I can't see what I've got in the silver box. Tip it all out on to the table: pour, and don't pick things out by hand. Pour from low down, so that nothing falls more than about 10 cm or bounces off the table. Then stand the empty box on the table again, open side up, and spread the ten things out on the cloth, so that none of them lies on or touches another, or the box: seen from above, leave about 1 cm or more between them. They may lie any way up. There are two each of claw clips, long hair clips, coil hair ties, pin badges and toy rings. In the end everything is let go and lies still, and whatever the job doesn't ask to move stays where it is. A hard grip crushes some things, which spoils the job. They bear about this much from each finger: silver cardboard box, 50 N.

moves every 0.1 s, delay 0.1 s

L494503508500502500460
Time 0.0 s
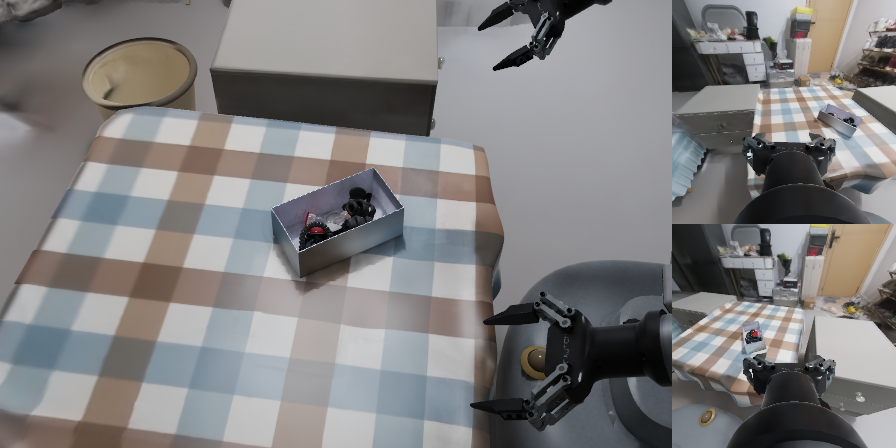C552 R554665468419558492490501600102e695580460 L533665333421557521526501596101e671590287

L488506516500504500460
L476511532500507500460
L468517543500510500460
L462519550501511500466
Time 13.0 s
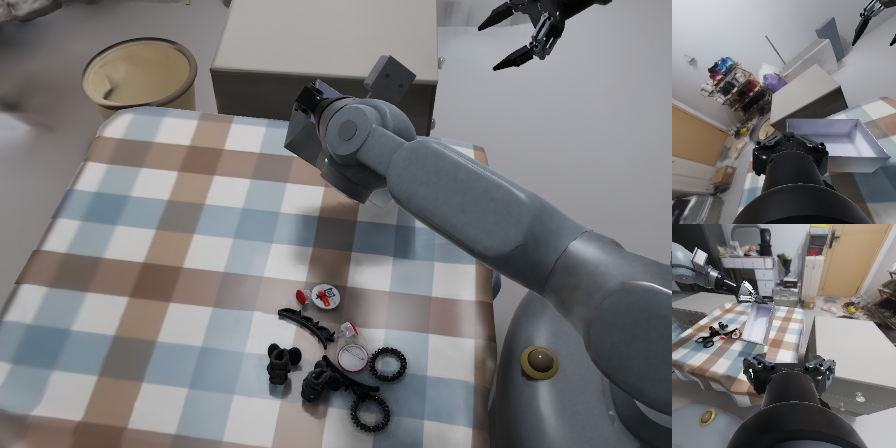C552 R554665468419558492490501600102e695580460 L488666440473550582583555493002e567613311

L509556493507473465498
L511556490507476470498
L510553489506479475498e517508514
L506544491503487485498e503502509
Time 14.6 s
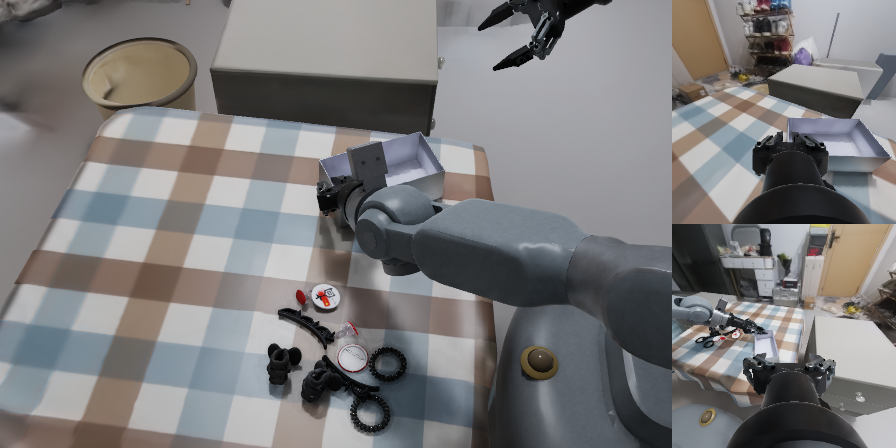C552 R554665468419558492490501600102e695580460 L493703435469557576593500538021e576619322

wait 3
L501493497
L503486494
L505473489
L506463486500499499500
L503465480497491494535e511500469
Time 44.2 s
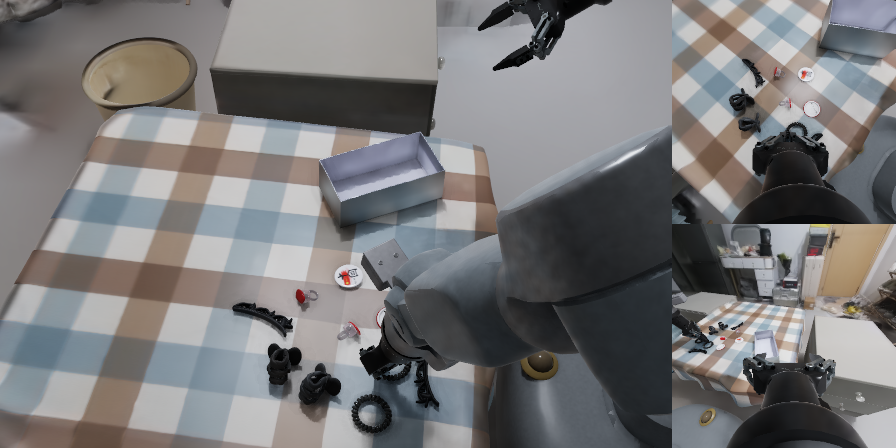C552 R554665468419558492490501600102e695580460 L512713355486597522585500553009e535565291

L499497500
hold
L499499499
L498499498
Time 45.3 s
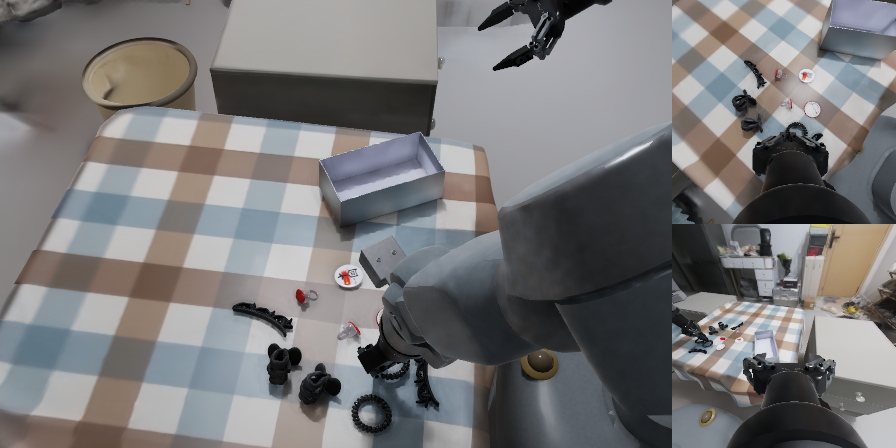C552 R554665468419558492490501600102e695580460 L511712355486597522585501553009e534564291

L485503502
L491504501
L498505501
L503505502500500499514
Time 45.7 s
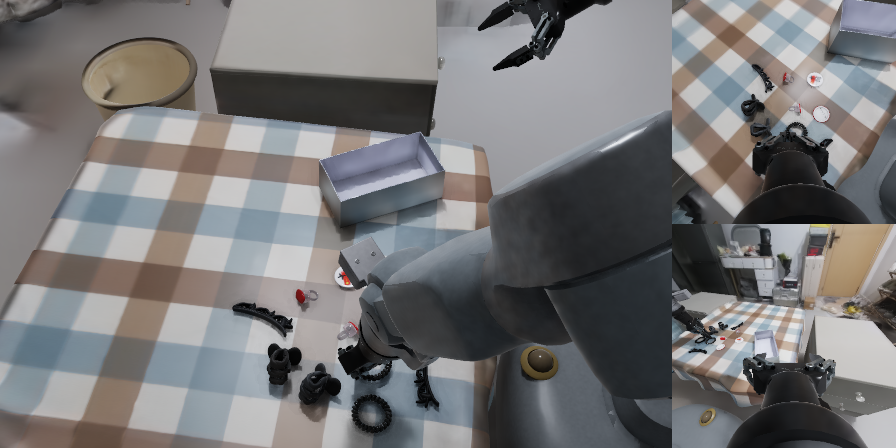C552 R554665468419558492490501600102e695580460 L505712354485597521585501553009e534564292

L502503502500500499514
L501501502500500499511
L502501502
L502501503
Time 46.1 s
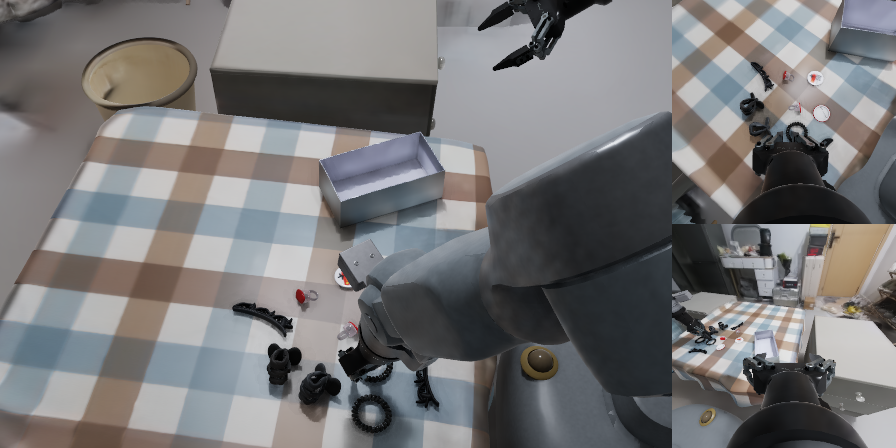C552 R554665468419558492490501600102e695580460 L506713354486597521585501553021e534564293

L502501502
L502501502
hold
hold
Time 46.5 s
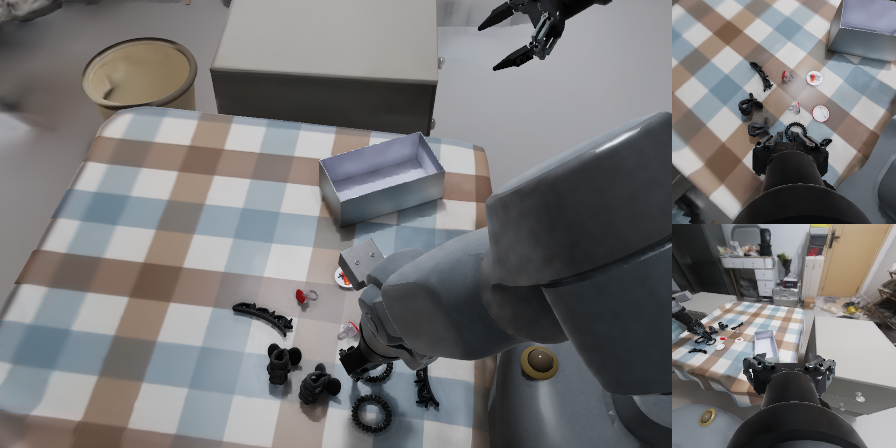C552 R554665468419558492490501600102e695580460 L506713355486597521585500553021e534564293

hold
L501493498
L502486497
L503472492
L506463488
L513458480501501500500
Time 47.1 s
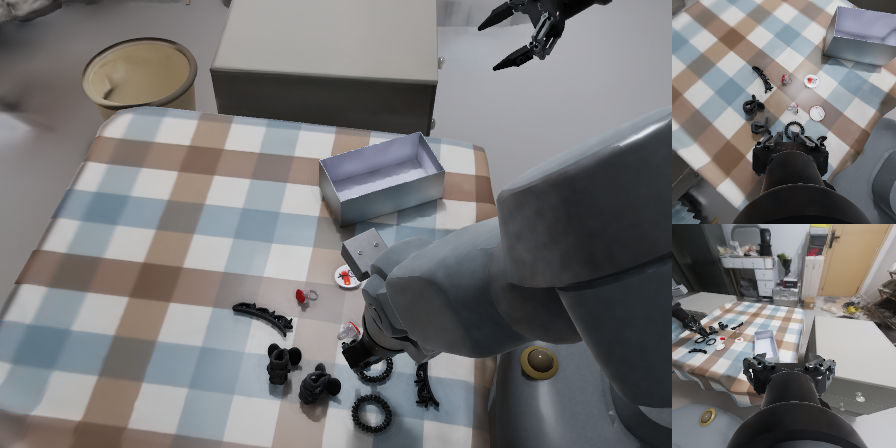C552 R554665468419558492490501600102e695580460 L507706353486597521585500553021e535558288

L519457474501503500500e519468456
L526458465500504500500e528468451
L528458464502504500500
L529461464502504500500
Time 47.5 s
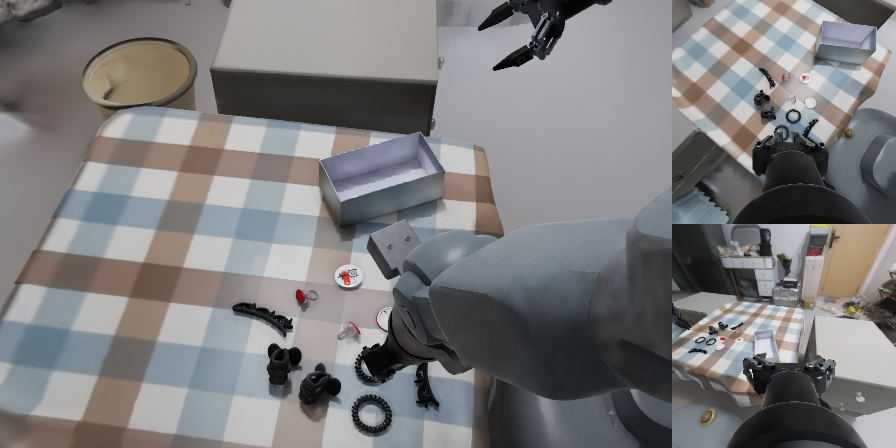C552 R554665468419558492490501600102e695580460 L513688341486596523587501549021e543545271

L528465464501503500500
L521474476
L514483484501502500500
L507492493
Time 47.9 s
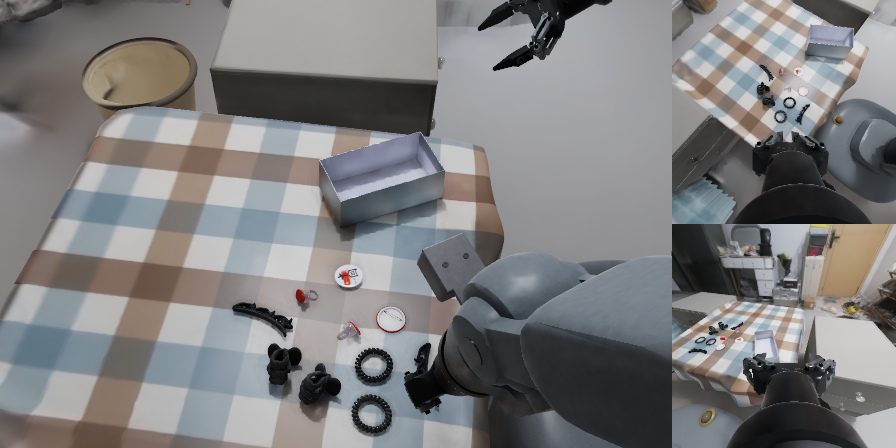C552 R554665468419558492490501600102e695580460 L522676328487596525589500546021e556535257

L503498497
hold
hold
hold
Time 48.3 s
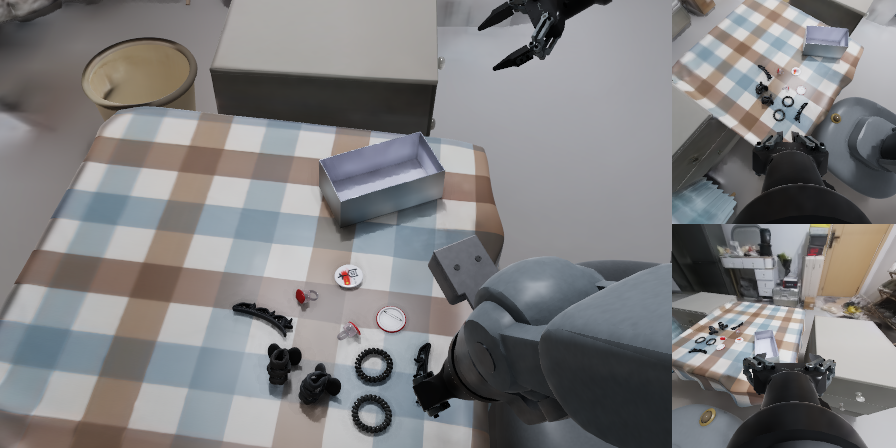C552 R554665468419558492490501600102e695580460 L523674327487596526589500545021e559534255

hold
hold
hold
hold
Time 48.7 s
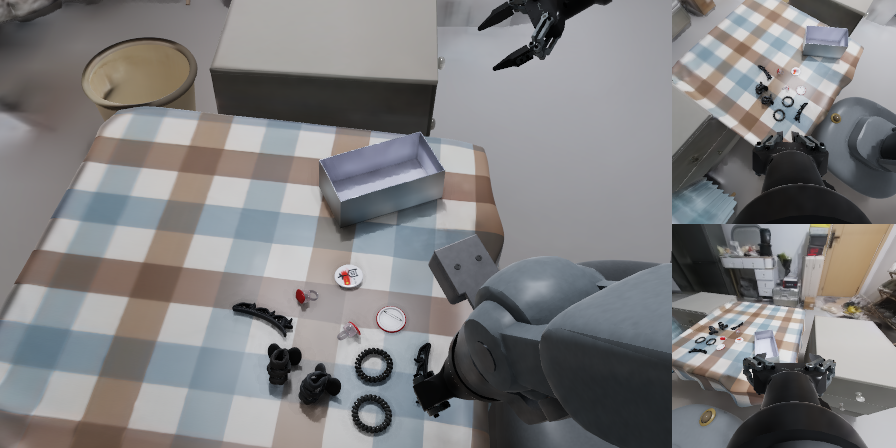C552 R554665468419558492490501600102e695580460 L523674327487596526589500545021e559534255

hold
hold
hold
hold
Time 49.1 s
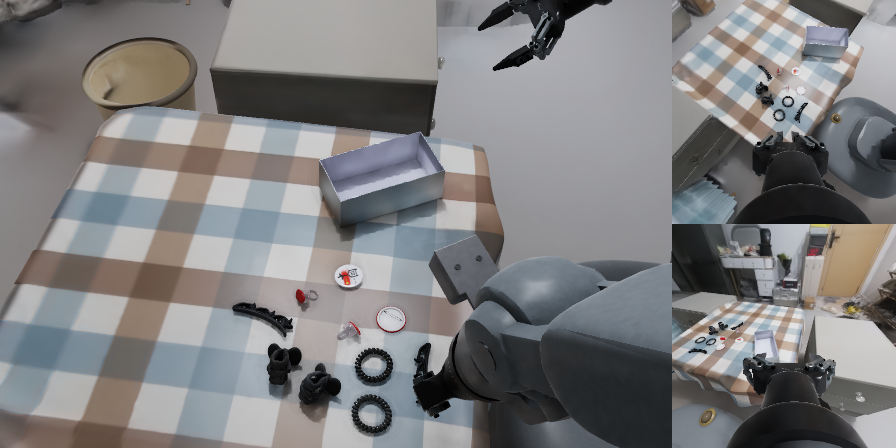C552 R554665468419558492490501600102e695580460 L523674327487596526589500545021e559534255

hold
hold
hold
hold
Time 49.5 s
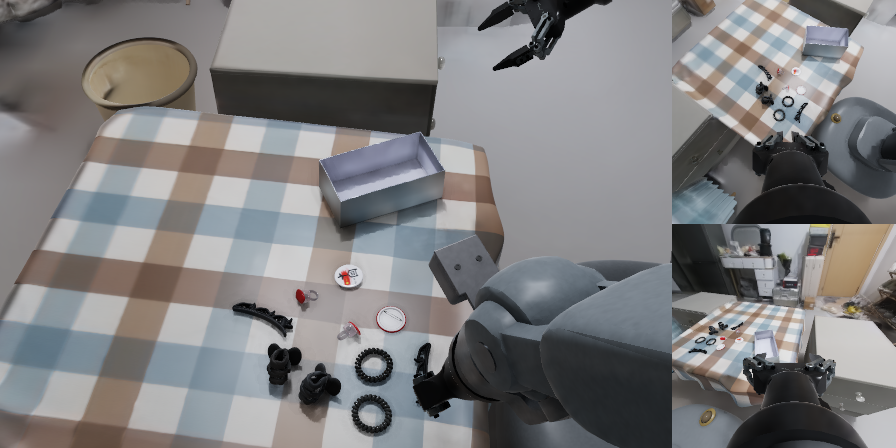C552 R554665468419558492490501600102e695580460 L523674327487596526589500545021e559534255

done
